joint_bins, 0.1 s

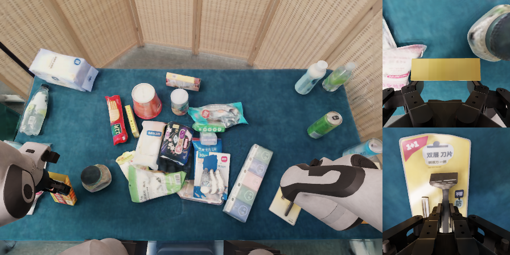R joints 16 3 -42 -171 6 165 -46, 241 -381 27, -13 5 -99, -51 -86 2, 10. L joints 34 -21 8 -175 16 150 -10, 208 431 106, -10 2 -99, -14 -99 -1, 69. Camera 147 2 851, 38 1 -93, 6 -100 2

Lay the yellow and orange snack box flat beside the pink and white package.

128 128 128 128 127 128 128 0 128 128 128 128 128 128 128 207
